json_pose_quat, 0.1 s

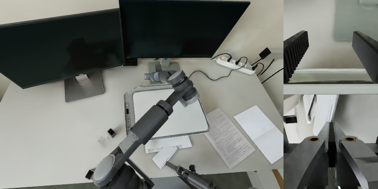R 359 127 33, 49 68 -55, -32 -45 -84, 0. L 806 180 184, 62 5 -78, 8 -100 0, 56. Camera 364 306 770, 48 -8 -87, -6 -100 6
{"right": {"position": [0.359, 0.127, 0.033], "rotation": [0.452, -0.838, 0.267, -0.147], "gripper": 0.000}, "left": {"position": [0.806, 0.180, 0.184], "rotation": [0.011, -0.944, -0.036, -0.328], "gripper": 0.056}}

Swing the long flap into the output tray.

{"right": {"position": [0.364, 0.139, 0.032], "rotation": [0.448, -0.832, 0.287, -0.159]}, "left": {"gripper": 0.059}}
